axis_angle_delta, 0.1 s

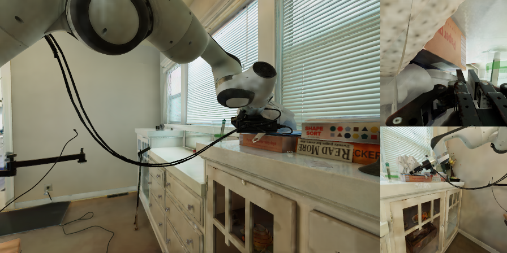R 880 48 76, 58 62 -53, -74 68 -1, 12. Camera 187 -447 114, 62 78 -3, 78 -62 -1

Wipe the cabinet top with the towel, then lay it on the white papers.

position: -0.1 0.0 1.1; rotation: 0.31 0.93 0.18 0.4; gripper: 0.0
